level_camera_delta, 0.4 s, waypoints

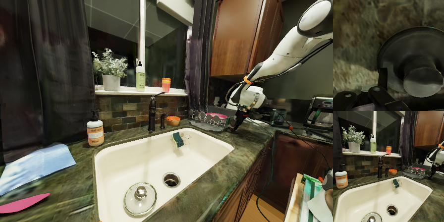R 567 278 771, -12 97 20, -85 0 -53, 65. Camera 305, 1 21 98, 100 -6 0

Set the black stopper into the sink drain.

R500501501500500500495
